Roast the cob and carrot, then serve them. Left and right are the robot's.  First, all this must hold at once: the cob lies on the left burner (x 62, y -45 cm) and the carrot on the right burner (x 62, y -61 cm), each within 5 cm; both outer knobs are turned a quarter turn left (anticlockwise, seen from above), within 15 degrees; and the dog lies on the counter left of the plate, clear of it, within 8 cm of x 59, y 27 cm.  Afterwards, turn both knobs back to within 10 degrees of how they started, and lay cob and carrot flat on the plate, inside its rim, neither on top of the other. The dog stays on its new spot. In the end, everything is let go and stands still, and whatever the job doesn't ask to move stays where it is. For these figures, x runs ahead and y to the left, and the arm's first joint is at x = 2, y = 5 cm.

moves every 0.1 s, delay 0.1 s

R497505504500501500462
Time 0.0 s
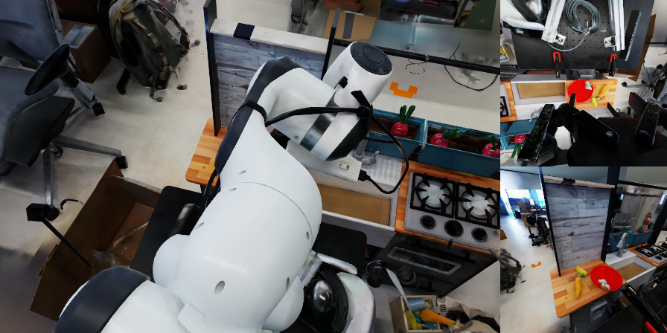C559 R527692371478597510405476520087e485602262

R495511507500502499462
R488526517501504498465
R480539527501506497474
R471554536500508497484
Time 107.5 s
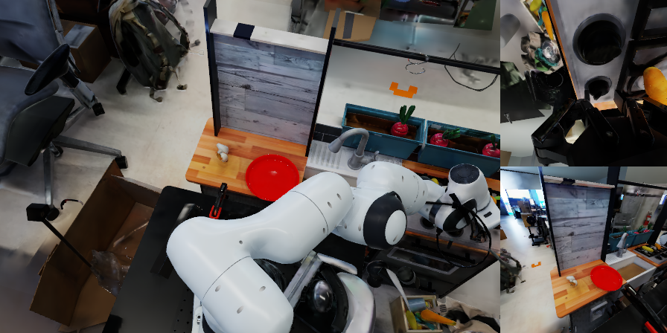C559 R685806376552585488537490592046e557699344

R495475497e500459519
R493472497e499454521
R490475496
R489478494
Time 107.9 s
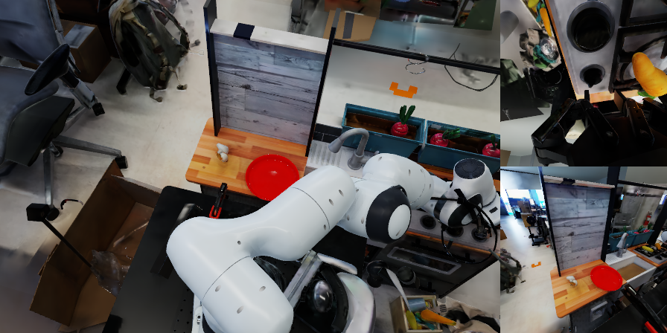C559 R687799377552584489537489592046e558693346

R488484493
R488488493
R487490496498496501500
R487491498497493501500
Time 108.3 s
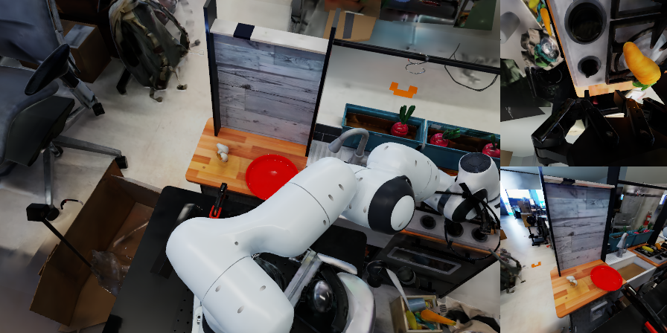C559 R687793377552585489537489592046e558685348

R486492504496485500500
R485492509494479500500
R483494514493472499500
R482495517493467498500
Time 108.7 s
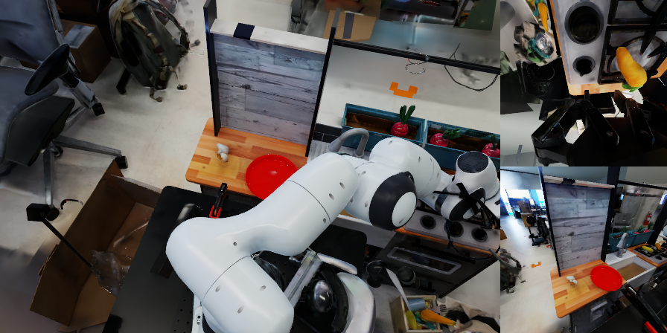C559 R686791382554584495523490597046e558682349

R482496518493464497500
R481496517493463497500
R482497515494466497500
R483497513494468497500
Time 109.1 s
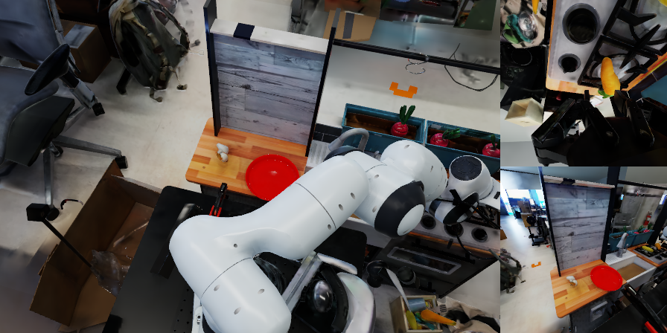C559 R683789391557582511488495599046e561678346

R484499508495476498500
R485502503496482498500
R486505498496489499500
R486508495497493500500
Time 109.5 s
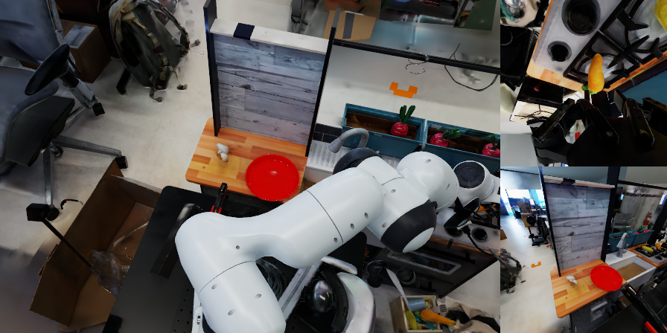C559 R682786396556580523465498594046e564675340

R487509492497496501500
R487509491497497501500
R488509489497498501500
R489509489497498501500
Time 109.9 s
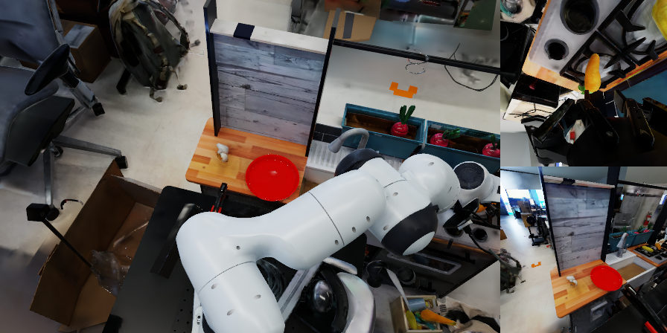C559 R681786397555580525462498592046e565675339

R489509489497499501500
R491508490
R494505493
R497503495
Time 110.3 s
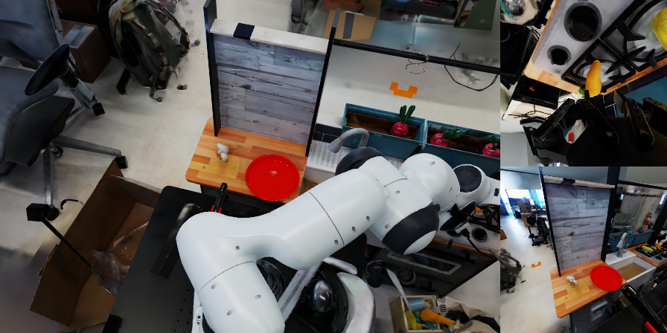C559 R678789395554581524460499592046e565674339

R500500498
hold
R501500502
R500500503
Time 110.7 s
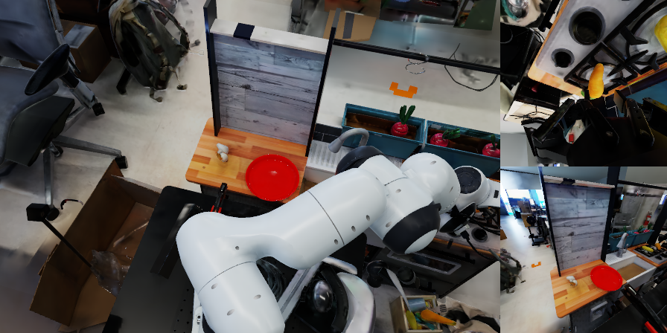C559 R678788394554581523460500592046e565673339

R500501502
hold
hold
hold
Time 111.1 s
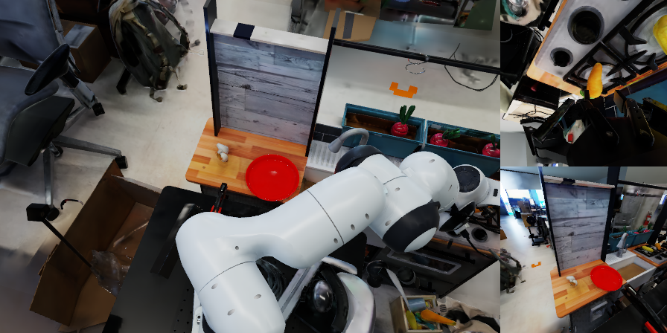C559 R678788394554581523460501592046e565673340

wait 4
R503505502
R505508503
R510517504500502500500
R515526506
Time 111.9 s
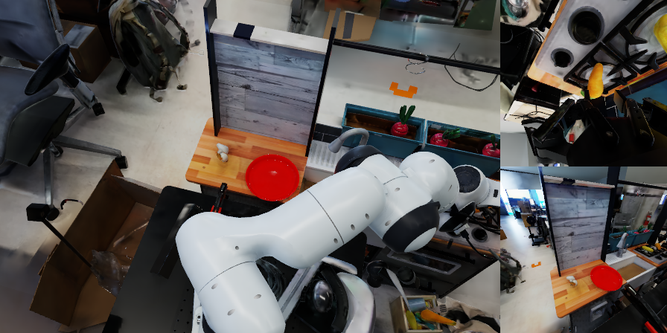C559 R678789394554581523461500592046e565674340

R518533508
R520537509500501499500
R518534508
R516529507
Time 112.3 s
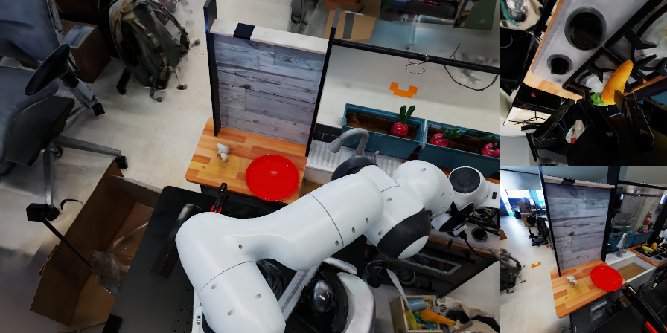C559 R681796395553582521463500593046e564684339

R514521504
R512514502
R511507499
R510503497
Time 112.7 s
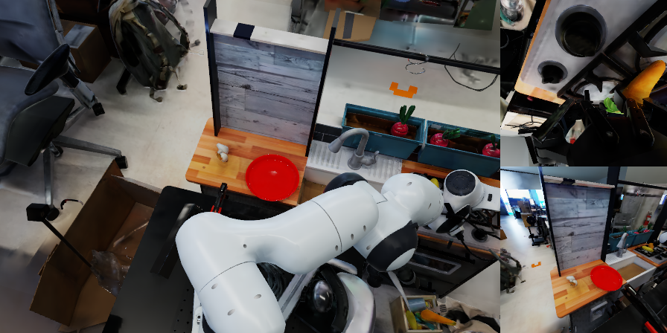C559 R682803397554582521462500593046e562695338

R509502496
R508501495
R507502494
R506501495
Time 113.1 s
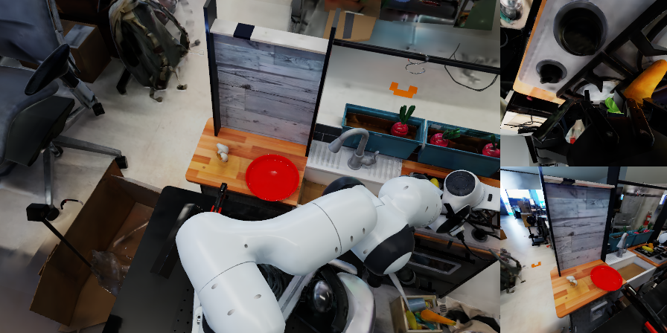C559 R683803397554581521463500593046e561699337

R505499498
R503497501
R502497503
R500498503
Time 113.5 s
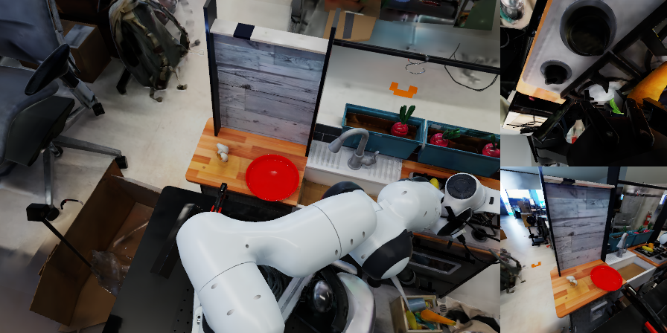C559 R684803396555581521463500593046e561701336

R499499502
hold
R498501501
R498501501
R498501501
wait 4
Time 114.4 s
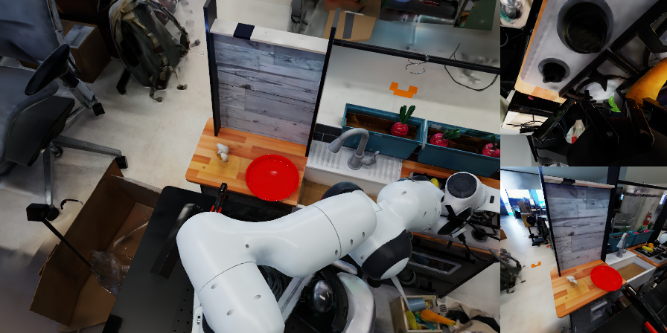C559 R684803397555581522463500593046e561701336

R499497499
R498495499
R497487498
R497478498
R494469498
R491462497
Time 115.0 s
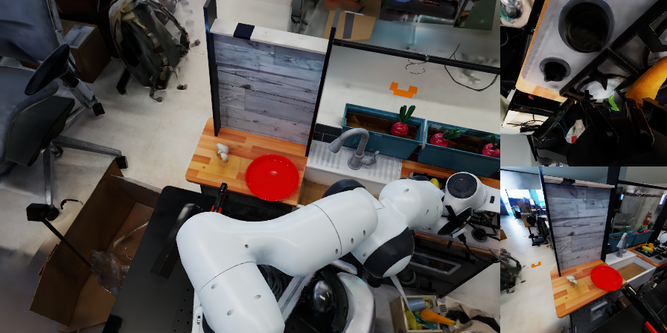C559 R684802396555580522463500593046e562698337

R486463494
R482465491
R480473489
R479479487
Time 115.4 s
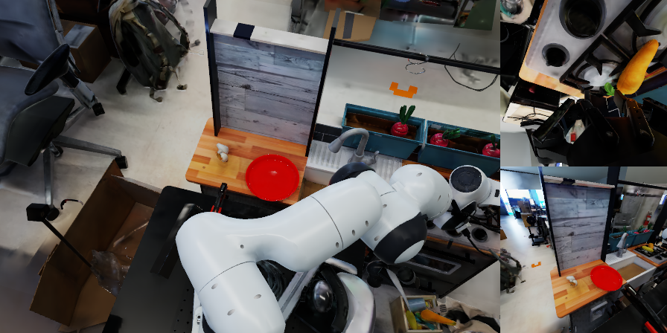C559 R683793397555580523463500593046e564685339

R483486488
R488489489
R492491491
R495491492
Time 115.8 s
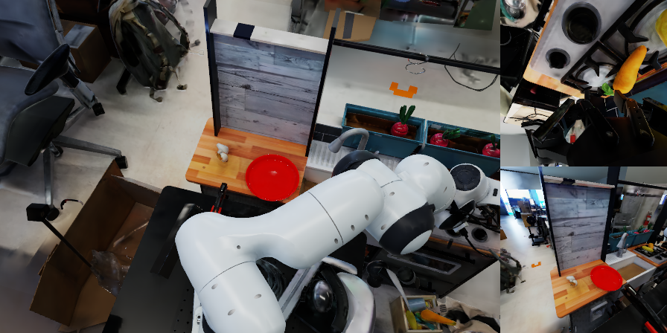C559 R679791396554581522462499593046e564677340

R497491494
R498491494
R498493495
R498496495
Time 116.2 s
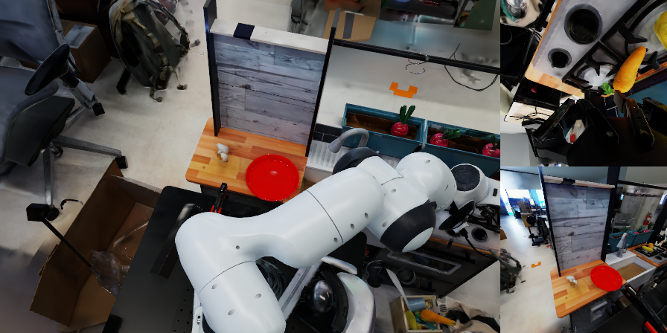C559 R679789395555581522462500593046e564675341

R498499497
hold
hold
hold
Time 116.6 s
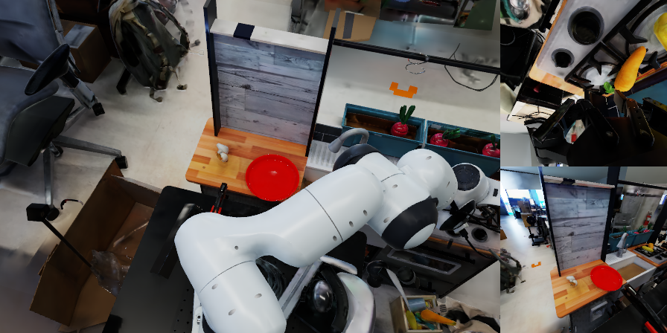C559 R678788394554581521463500593046e564673341

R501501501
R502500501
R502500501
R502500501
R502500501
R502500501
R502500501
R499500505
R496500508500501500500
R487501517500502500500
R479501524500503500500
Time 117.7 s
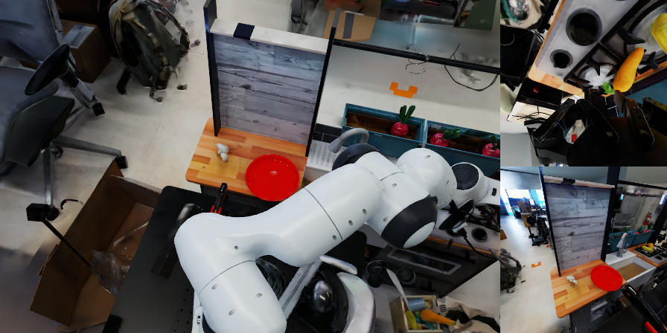C559 R678788395555581521463500593046e563673342

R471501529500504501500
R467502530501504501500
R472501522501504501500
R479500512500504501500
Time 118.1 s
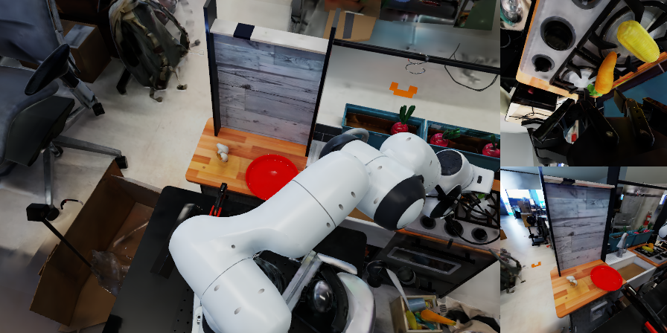C559 R671789405555581521465500594046e559673349

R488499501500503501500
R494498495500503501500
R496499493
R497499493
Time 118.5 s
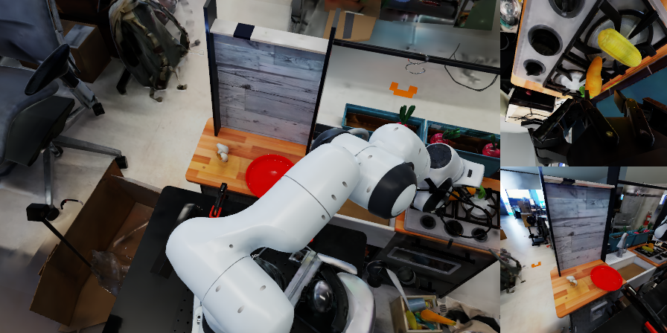C559 R668789408556580520467500594046e556672353

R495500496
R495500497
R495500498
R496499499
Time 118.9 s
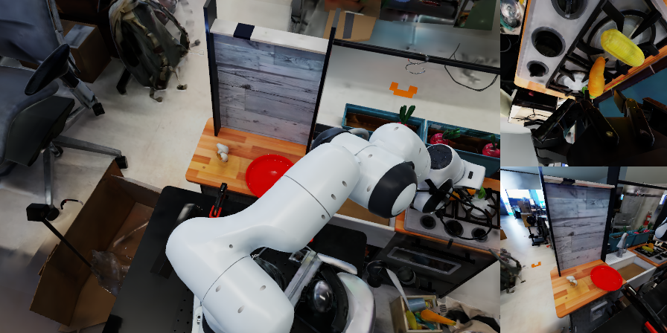C559 R667789407556581519468500595046e556671353

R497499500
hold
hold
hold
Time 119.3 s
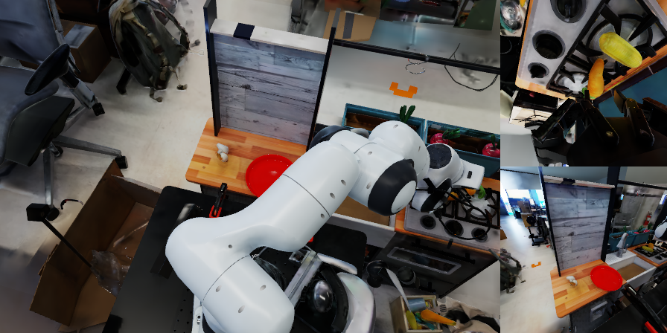C559 R666788407555581519469500595046e555670354

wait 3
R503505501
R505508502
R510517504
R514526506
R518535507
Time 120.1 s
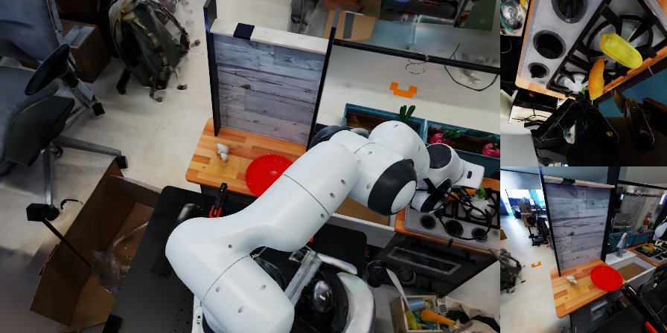C559 R667790407555581518468500595046e555673353

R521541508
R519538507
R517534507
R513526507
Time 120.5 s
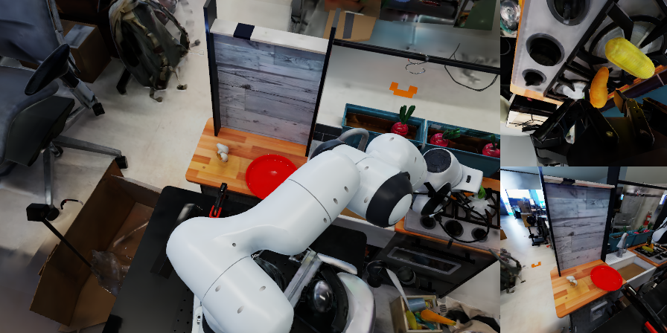C559 R669797407555582518468501595046e556681352

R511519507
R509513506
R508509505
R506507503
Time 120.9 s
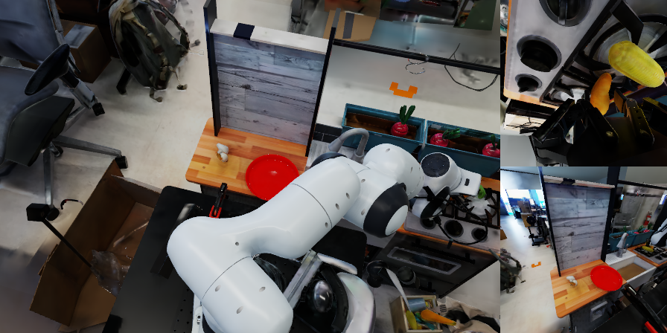C559 R671801408555581519467501595046e556688350

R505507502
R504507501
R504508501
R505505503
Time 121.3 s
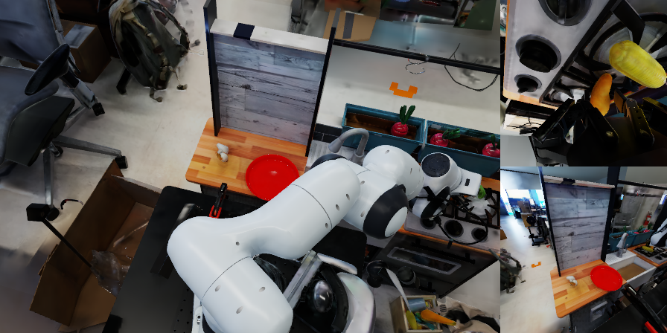C559 R671803407555582518468501595046e556690349

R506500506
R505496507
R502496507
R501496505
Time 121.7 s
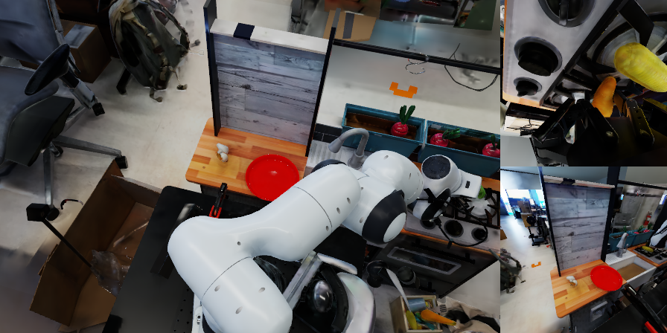C559 R672804408555581518468500595046e556693348

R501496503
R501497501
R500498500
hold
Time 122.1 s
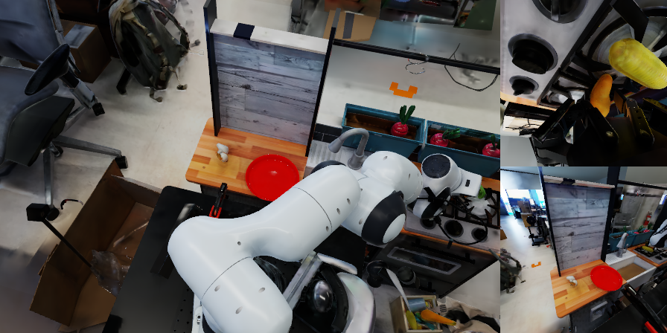C559 R672803409555581519468499595046e556693348

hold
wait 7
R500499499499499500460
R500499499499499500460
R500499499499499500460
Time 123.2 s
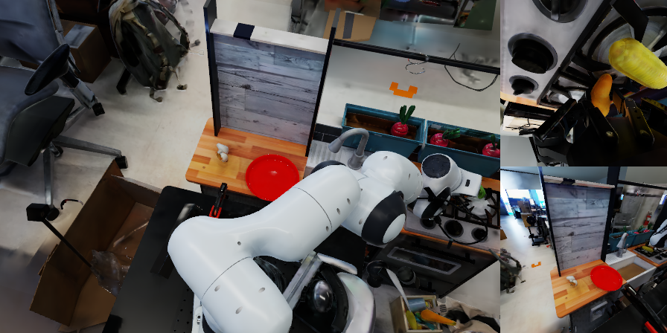C559 R672803409555581519468500595033e556693348

R500499499499500500467
R500499499500500500477
R500499499500500500480
R500499499500500500480
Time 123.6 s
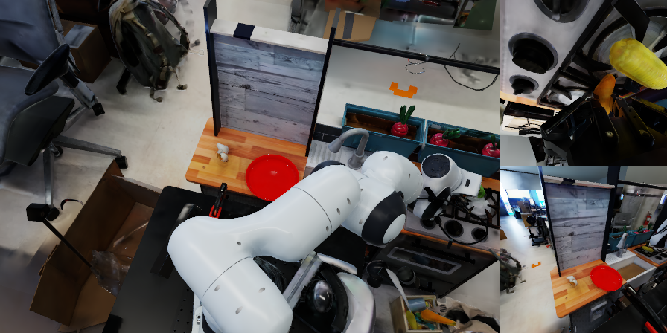C559 R672804409555581519468500595021e556693348

R500499499500500500480
hold
hold
hold
hold
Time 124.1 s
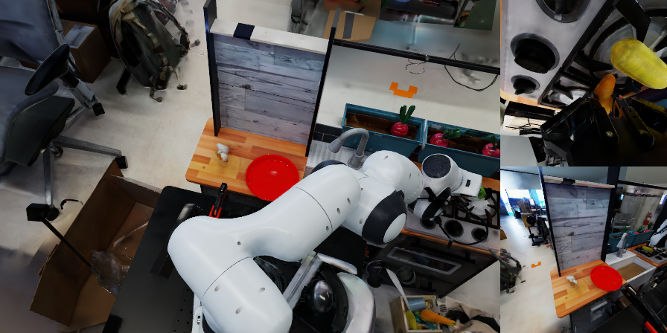C559 R672803408555581519468500595021e556693348

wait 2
R499497501
R498495501
R492489499
R486484497
R473478493
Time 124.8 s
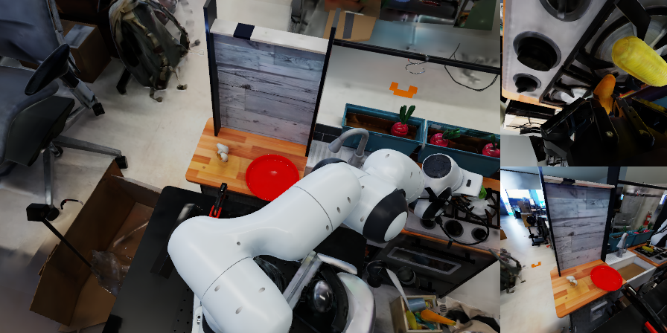C559 R672801408556581519468500595021e556688350

R462474490
R450471485
R442469481498500503490
R432471479497497505490
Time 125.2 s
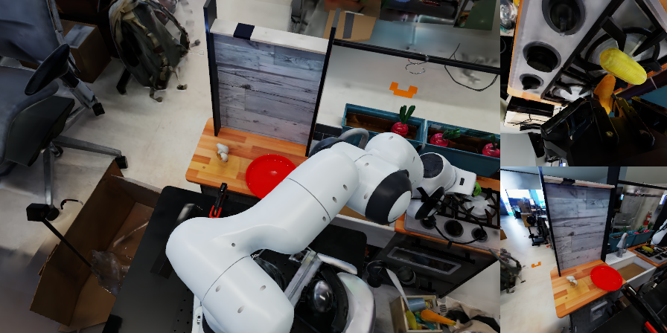C559 R662795407556580521466499594021e554674354

R426473479496494507490
R416478483494488510490
R409483487493483512490
R405485491491479514490
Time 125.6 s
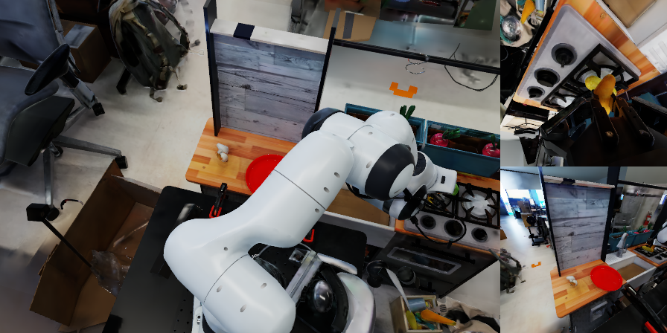C559 R639791405546586523456500590021e551656356

R405486492491477514490
R408486492490477514490
R411487490488477513490
R414488492487477512490
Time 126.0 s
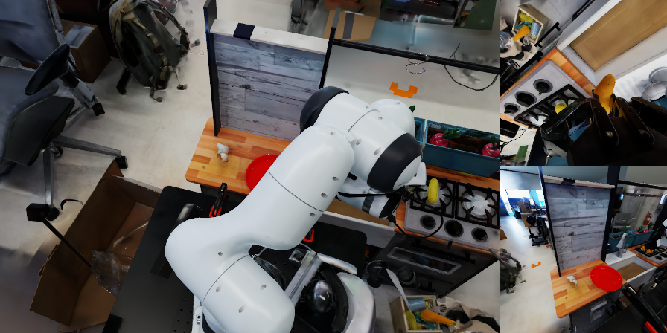C559 R607790406527593524435499576021e547642353

R417489494486477511490
R419490498487477508490
R423491502489478506490
R424493508490478503490
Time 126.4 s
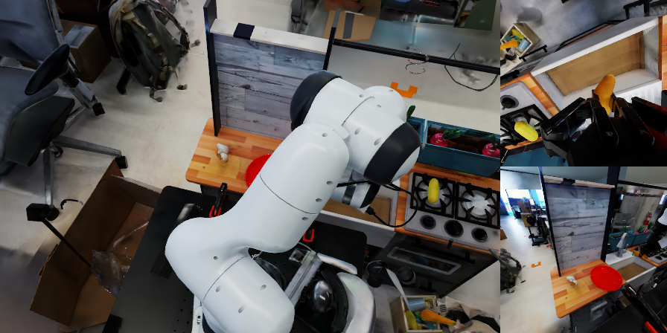C559 R577788407510598518417498556021e541632352

R425494513491477502490
R426496518493477500490
R428497522495477499490e457491522
R431500524499478498490
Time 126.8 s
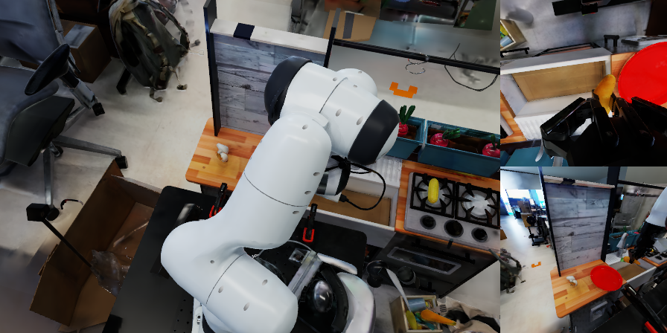C559 R549788412502599514406498533021e531628357

R432502526502478497490
R441504527507481496490
R450507527510483495490
R470508523509487496490
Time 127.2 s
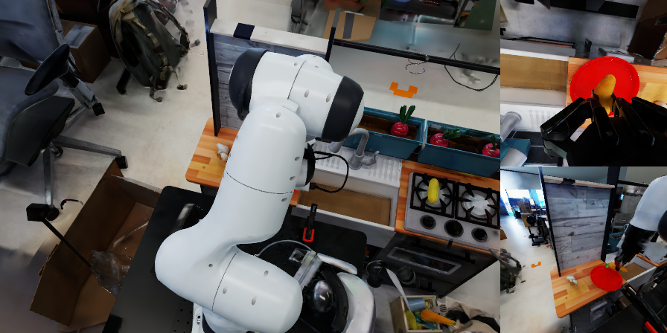C559 R525788418499599516401497511021e520628363

R485510520507491496490
R504509517505496496490
R516508515504500496490
R521506514503502497490
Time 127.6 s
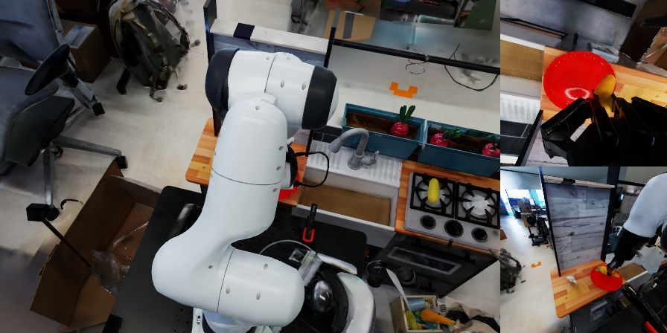C559 R513789420497598521400497499021e512629367

R521506514503502497490
R519506514503502497490
R519506514503502497490
R516506513502502497490
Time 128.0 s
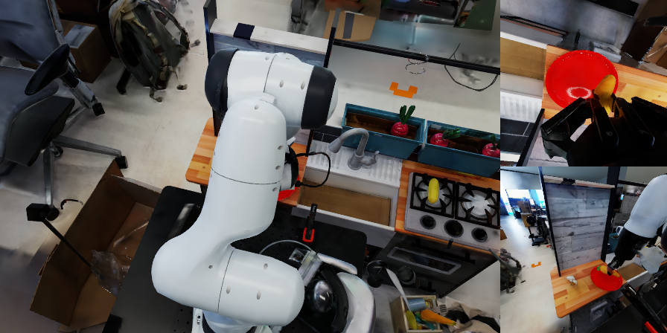C559 R515789421498597522400498500021e511630368

R510506511
R503504508
R500503504
hold
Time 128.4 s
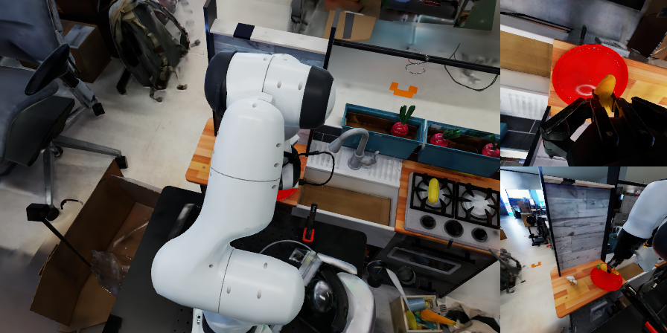C559 R518791424501597524400500501021e511632369

hold
R501498498
R501498498
R500498498
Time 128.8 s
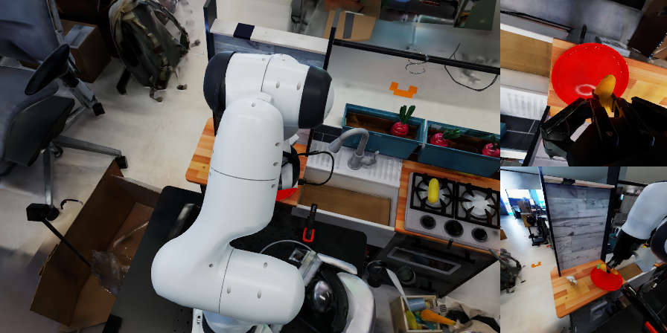C559 R519791424501597524400501501021e510632370

R499498498
R499498498
R499498498
R499498498
R499498498
R499501498
R499504498
R499512498
R499520499
R499528499
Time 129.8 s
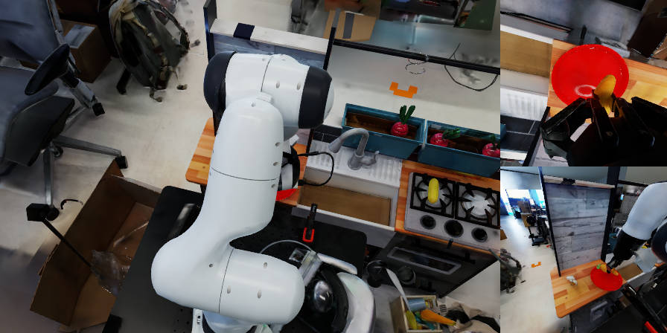C559 R518792423501597524400500501021e511633370

R500534501
R500536503
R501535504
R501532505
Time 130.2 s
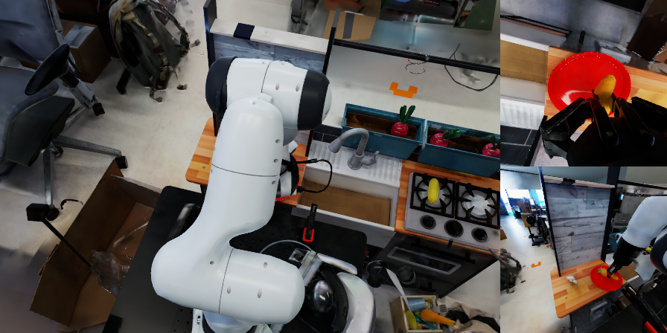C559 R518799421500597523400500501021e511638373

R502530504
R502526504
R502523504
R502519504
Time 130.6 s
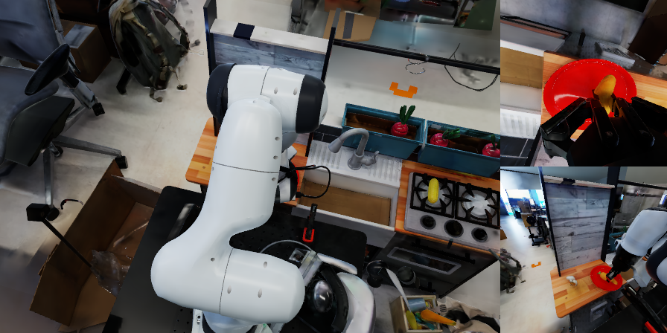C559 R518806421500597523400500502021e510645376

R501515504
R501512505
R501509505
R501508504
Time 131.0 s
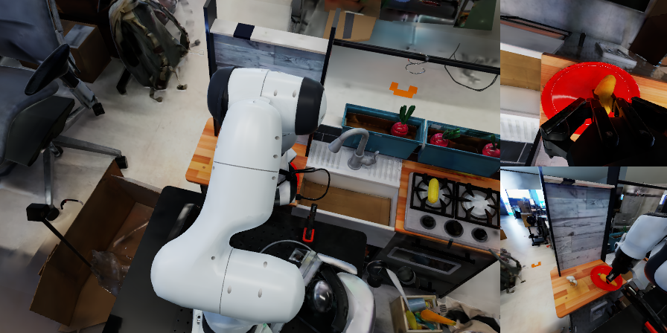C559 R518808421500597523400500502021e510647377

R501508504
R501508503
R501507503
R501506502
